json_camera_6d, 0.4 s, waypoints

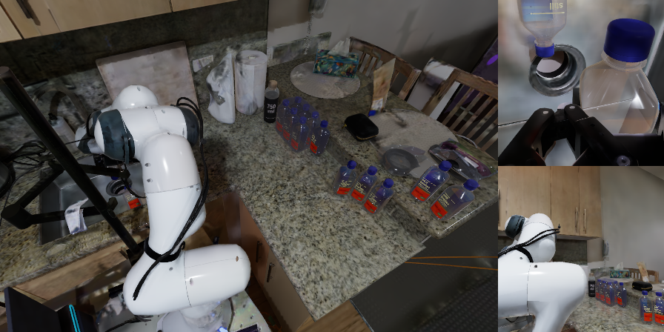R -597 14 1109, -45 63 63, -74 13 -66, 59. Camera 897, 0 -64 -76
{"arm": {"position": [-0.597, 0.014, 1.109], "rotation": [0.499, 0.766, -0.406, -0.740, 0.133, -0.659], "gripper": 0.059}}

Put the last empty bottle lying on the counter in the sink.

{"arm": {"position": [-0.596, 0.014, 1.108], "rotation": [0.498, 0.766, -0.407, -0.742, 0.133, -0.658], "gripper": 0.088}}
